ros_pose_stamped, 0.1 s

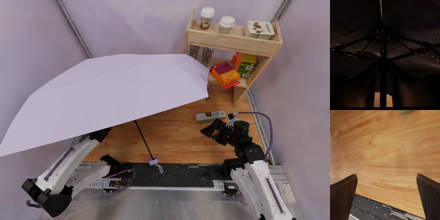R 178 -205 124, 67 43 -61, -10 -76 -65, 90. L 322 251 407, 96 23 18, 13 -88 45, 19. Camera -114 13 855, 51 2 -86, 2 -100 -1
right_pose: {position: {x: 0.1776, y: -0.2051, z: 0.1240}, orientation: {x: -0.880, y: 0.168, z: -0.322, w: 0.305}}
right_gripper: {position: 0.0898}
left_pose: {position: {x: 0.3223, y: 0.2510, z: 0.4068}, orientation: {x: 0.602, y: 0.224, z: 0.761, w: 0.091}}
left_gripper: {position: 0.0185}

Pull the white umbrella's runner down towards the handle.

right_pose: {position: {x: 0.1777, y: -0.2050, z: 0.1242}, orientation: {x: -0.880, y: 0.168, z: -0.323, w: 0.305}}
left_pose: {position: {x: 0.3022, y: 0.2907, z: 0.4588}, orientation: {x: 0.551, y: 0.311, z: 0.764, w: 0.123}}
left_gripper: {position: 0.0000}
